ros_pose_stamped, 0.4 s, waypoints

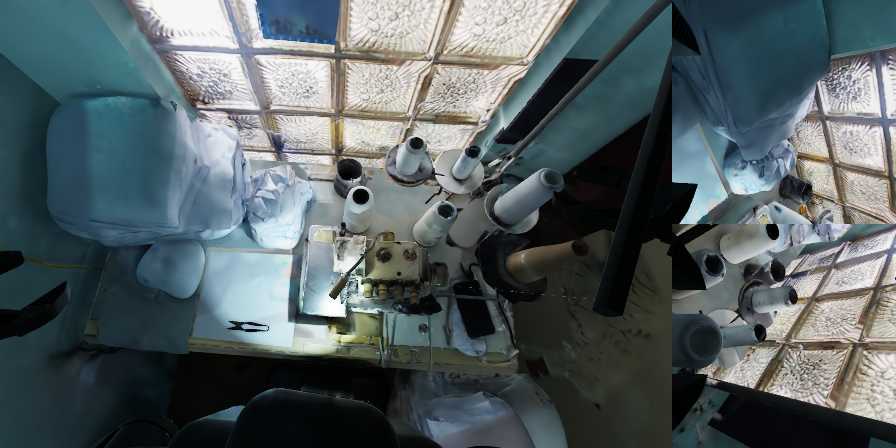R 481 -407 330, 58 59 -55, 71 -70 0, 67. L 265 433 349, 73 -34 -59, -41 -91 2, 94. Camera 194 -18 865, 32 2 -95, 8 -100 0
right_pose: {position: {x: 0.4807, y: -0.4069, z: 0.3296}, orientation: {x: -0.814, y: -0.338, z: -0.435, w: 0.183}}
right_gripper: {position: 0.0670}
left_pose: {position: {x: 0.2653, y: 0.4327, z: 0.3488}, orientation: {x: 0.874, y: -0.182, z: 0.440, w: 0.102}}
left_gripper: {position: 0.0944}

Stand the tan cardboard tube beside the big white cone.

right_pose: {position: {x: 0.3721, y: -0.4221, z: 0.3337}, orientation: {x: -0.852, y: -0.378, z: -0.332, w: 0.142}}
right_gripper: {position: 0.0620}
